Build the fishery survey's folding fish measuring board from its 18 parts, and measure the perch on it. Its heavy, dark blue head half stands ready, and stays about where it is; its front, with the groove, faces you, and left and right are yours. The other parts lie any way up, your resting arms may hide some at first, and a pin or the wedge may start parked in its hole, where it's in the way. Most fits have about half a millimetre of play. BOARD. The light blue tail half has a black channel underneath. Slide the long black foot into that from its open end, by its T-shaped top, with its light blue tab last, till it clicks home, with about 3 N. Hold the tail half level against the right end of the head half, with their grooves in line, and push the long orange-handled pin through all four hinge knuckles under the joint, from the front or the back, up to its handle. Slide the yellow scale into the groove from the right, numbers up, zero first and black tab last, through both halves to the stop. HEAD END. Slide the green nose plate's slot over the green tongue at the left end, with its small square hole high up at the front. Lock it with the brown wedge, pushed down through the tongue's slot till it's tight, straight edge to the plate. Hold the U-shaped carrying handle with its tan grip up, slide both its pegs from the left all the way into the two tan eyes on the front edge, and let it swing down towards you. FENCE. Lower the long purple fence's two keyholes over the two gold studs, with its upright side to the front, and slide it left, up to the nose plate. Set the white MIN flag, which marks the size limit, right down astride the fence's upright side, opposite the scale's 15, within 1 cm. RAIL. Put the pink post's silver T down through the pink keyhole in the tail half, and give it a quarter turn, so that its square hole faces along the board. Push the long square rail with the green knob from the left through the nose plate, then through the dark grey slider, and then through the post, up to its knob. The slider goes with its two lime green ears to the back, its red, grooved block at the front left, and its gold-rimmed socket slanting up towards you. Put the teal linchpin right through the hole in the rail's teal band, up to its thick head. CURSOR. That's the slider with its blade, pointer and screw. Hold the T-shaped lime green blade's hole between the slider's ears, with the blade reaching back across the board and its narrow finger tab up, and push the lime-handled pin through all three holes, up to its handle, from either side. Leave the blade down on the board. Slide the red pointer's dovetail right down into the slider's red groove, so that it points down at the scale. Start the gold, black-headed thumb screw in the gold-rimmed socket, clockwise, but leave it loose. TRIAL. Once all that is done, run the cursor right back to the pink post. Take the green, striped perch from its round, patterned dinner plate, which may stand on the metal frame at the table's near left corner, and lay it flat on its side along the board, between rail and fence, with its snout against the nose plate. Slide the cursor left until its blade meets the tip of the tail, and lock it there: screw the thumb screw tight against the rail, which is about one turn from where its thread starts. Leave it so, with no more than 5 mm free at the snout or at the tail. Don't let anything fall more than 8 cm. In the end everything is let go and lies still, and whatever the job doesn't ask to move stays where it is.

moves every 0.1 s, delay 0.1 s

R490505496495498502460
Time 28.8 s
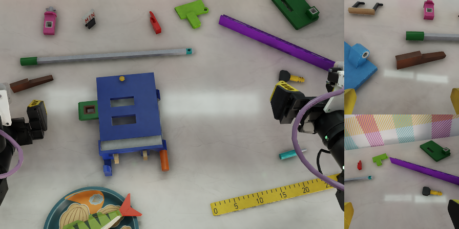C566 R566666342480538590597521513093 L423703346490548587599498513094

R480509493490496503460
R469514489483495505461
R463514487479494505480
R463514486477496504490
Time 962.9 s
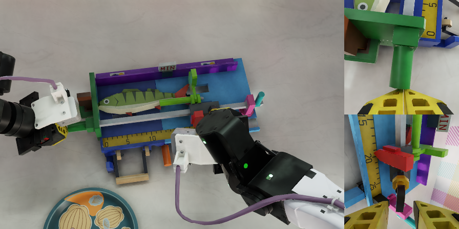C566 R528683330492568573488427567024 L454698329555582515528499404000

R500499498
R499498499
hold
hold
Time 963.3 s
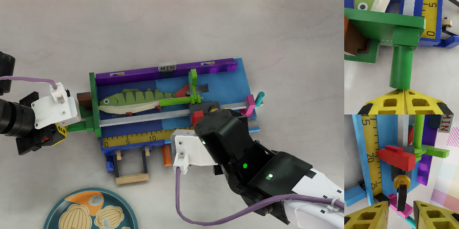C566 R528683329492569572486428568024 L454698329555582515528499404000

hold
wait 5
R501504504499503504500
R503507508498505507500
R503508508497505507500
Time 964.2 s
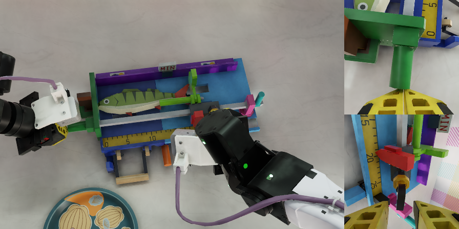C566 R528683329492569572487428568024 L454698329555582515528499404000

R501510510497504507500
R500511511498503507500
R498513512498503507500
R497512510498502506500
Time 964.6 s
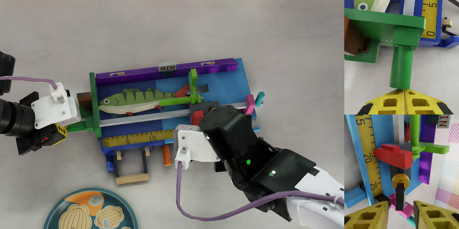C566 R529683331491569571493428569024 L454698329555582515528499404000

R497514510498501504500
R497514510498501503500
R498515510
R498513509
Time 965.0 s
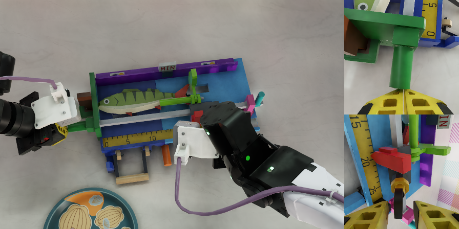C566 R529685332490570571495429570024 L454698329555582515528499404000

R499510508
R499508507
R499508506
R499509506
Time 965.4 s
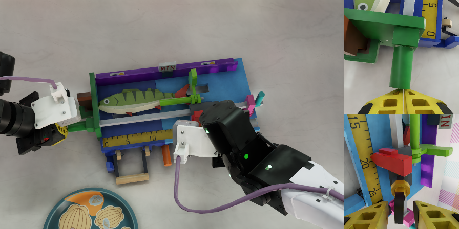C566 R528685333490570571496429570024 L454698329555582515528499404000

R499509506
R500508505
R500505502
R500503500
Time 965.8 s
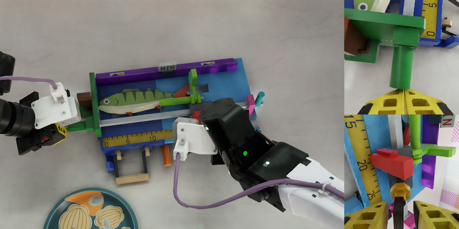C566 R528687334490570571497429570024 L454698329555582515528499404000

R500503499
R501504498
R502504498
R502504498
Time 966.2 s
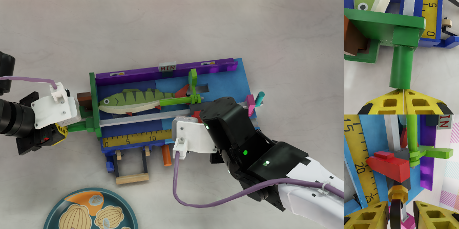C566 R528687335489570571498429570024 L454698329555582515528499404000

R502504498
R502503498
R502503499
R501501499
R501501499500500500495
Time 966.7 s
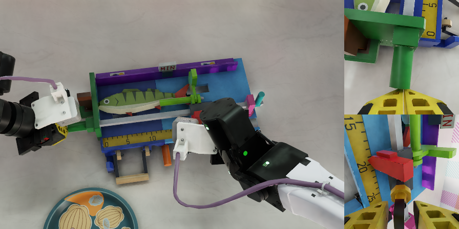C566 R528687334490570570497429570024 L454698329555582515528499404000

R500501499500500500495
R500500500500500500494
R500499501500500500494
R499498501500500500494
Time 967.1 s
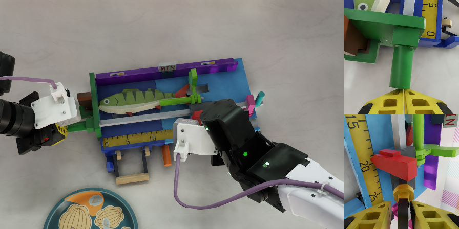C566 R529688334490571570497429571017 L454698329555582515528499404000

R499498501501500500494
R499498501501500500495
R499499500500500500495
R499499500500500500495
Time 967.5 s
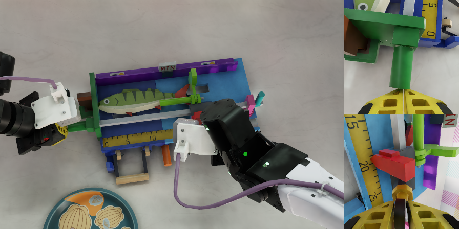C566 R529688334490571570497429571011 L454698329555582515528499404000

R499499500500500500495
R499499500500500500507
hold
hold
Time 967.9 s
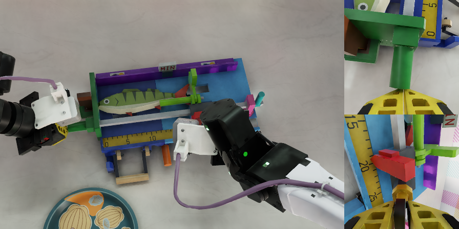C566 R529688334490571570497429571011 L454698329555582515528499404000

hold
R499499500500504505504
R499499500499509510500
R499499501498514514500
R499499501498516517500
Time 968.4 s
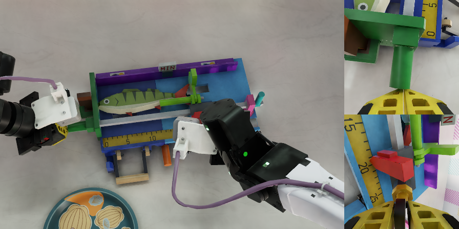C566 R529688334490571570504430571011 L454698329555582515528499404000

R500499501498518518500
R500499501498518519500
R499499501498519519500
R499499501498519519500
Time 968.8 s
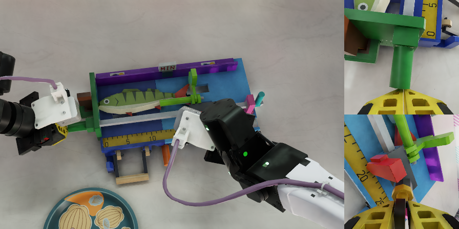C566 R529688334490571570527434570011 L454698329555582515528499404000

R499499501498519520500
R500499501498519520500
R500499501498519520500
R500499501497519520500
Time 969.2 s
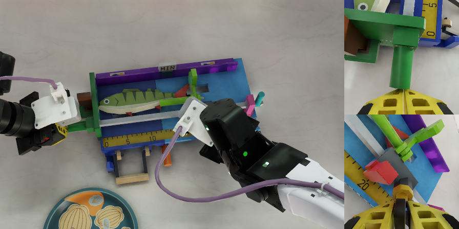C566 R529688334490570570551443565011 L454698329555582515528499404000

R500499501497519520500
R500499501497520520500
R500499501497520520500
R500499501497520520500
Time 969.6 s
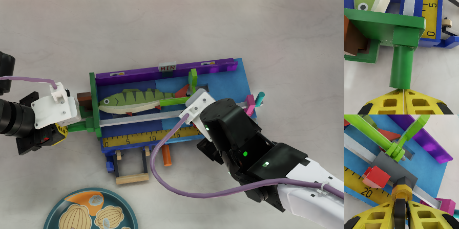C566 R529688334490570570571456555011 L454698329555582515528499404000

R500499501497519520500
R500499501497519520500
R500499501497519520500
R500499501497519520500
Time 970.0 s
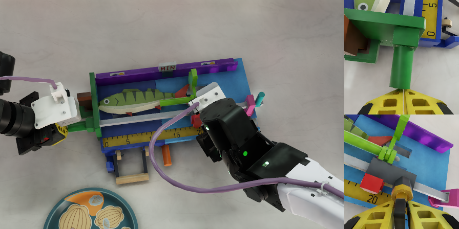C566 R529688334490571570587472541011 L454698329555582515528499404000

R500500501498518518500
R501500501498517517500
R501500501498512512500
R501500501499508507500
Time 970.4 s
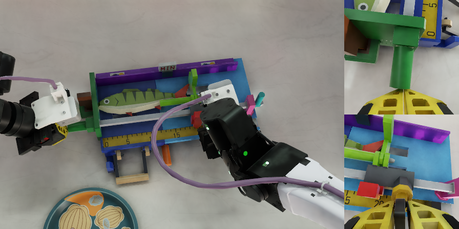C566 R529688334489571570596488526011 L454698329555582515528499404000

R501500501499504504500
R501500501500502502500
hold
hold
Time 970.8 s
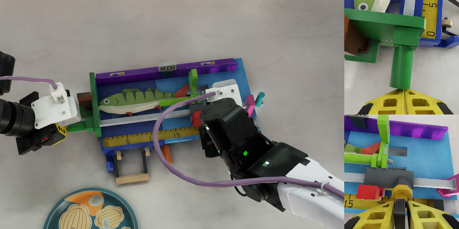C566 R529688334489571570597493522011 L454698329555582515528499404000

R500500501499505504500
R500499501499509509500
R500499501498513513500
R500499500498514515500
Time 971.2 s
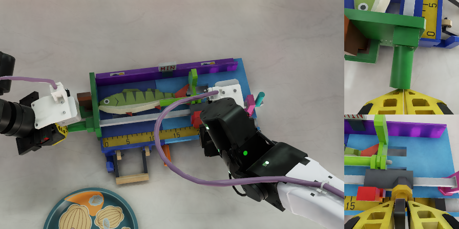C566 R529688334489571570599498517011 L454698329555582515528499404000

R499499500498516516500
R499500500498516516500
R499500500498516516500
R499500500498515515500
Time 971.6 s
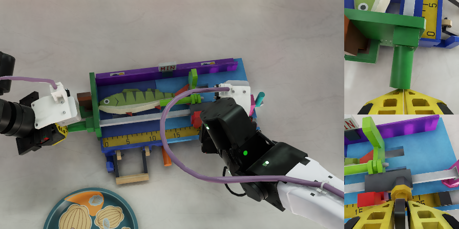C566 R529689334489571570599512503011 L454698329555582515528499404000

R499499500499511511500
R499500500499507507500
R499499500500504504500
hold
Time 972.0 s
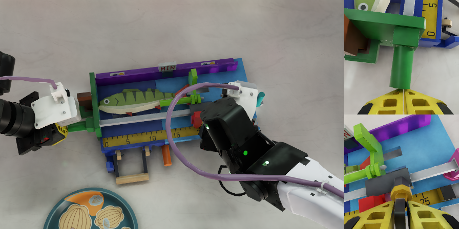C566 R529689334489571570597522492011 L454698329555582515528499404000

hold
hold
R500500500500504504500
R501500501499508508500
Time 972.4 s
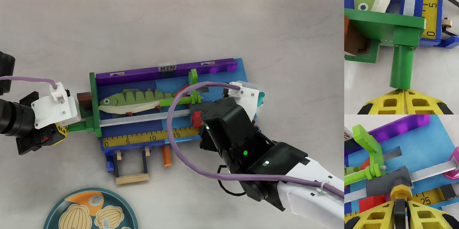C566 R529689334489571570597524491011 L454698329555582515528499404000

R501499501499511511500
R500499501499513512500
R500500501499513513500
R501499501499513513500
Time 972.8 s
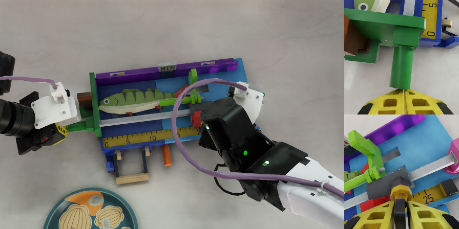C566 R529689334489571570593532481011 L454698329555582515528499404000

R501500501499510510500
R500499501499506506500
R500499501500504504500
R500499501500503502500
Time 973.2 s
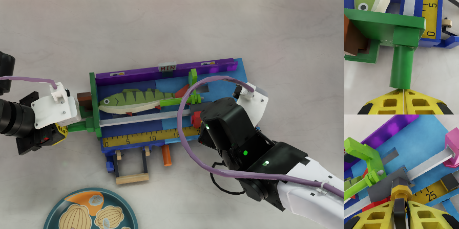C566 R529689334490571570588540473011 L454698329555582515528499404000

hold
hold
hold
hold
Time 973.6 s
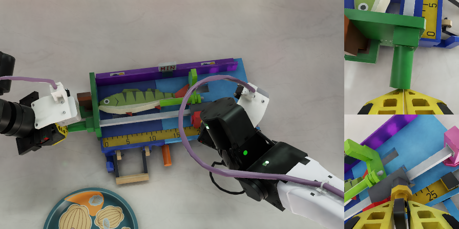C566 R529689334490571570587541472011 L454698329555582515528499404000

hold
R500499501500502502490
R500499501500504505490
R500500500500507507490
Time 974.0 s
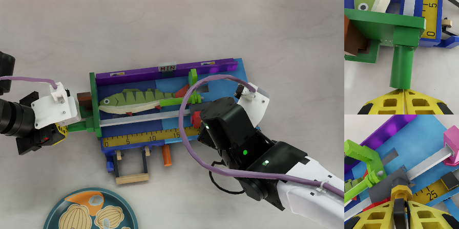C566 R529689334490571570586542471011 L454698329555582515528499404000

R499500500499508508490
R499499500500506507490
R500500501500505505490
R500500501500503504490
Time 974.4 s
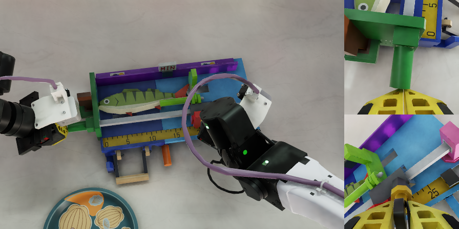C566 R529689334490571570582546466011 L454698329555582515528499404000

R500500501500502503490
hold
R499500500500504504490
R499499500500506507490
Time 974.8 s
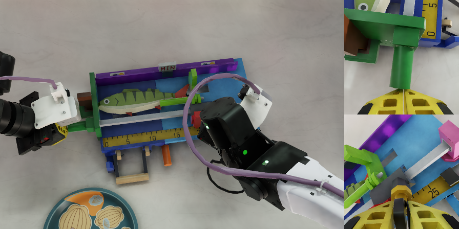C566 R529689334490571570581547465011 L454698329555582515528499404000

R500500500499508508490
R501500501499509509490
R500500501499509509490
R500500501499509510490
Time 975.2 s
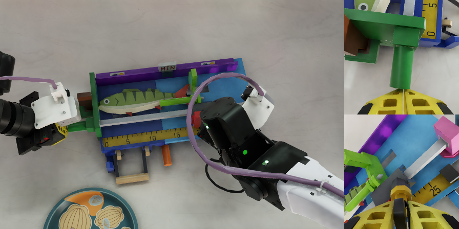C566 R529689334490571570576551459011 L454698329555582515528499404000

R500500501500507507490
R500499501500505505490
R500500501500503504490
hold
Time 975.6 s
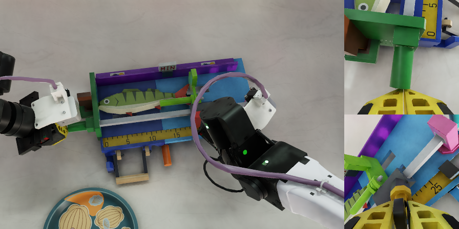C566 R529689334490571570570555455011 L454698329555582515528499404000

hold
hold
R500500501500503503490
R500500501500505506490
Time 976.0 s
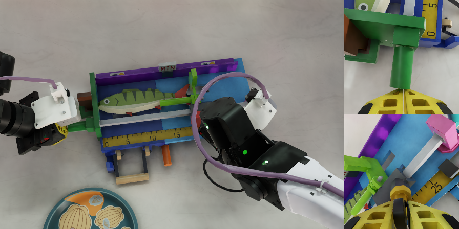C566 R529689334490571570569556454011 L454698329555582515528499404000

R500500501500507508490
R500500501499508509490
R500500501499509509490
R500500501499509510490
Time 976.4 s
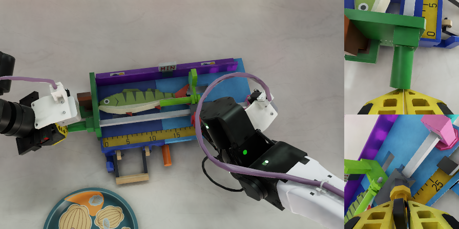C566 R528689334490571570563559449011 L454698329555582515528499404000

R500500501499510510490
R500500501499510510490
R500500501499508508490
R500500501500505506490
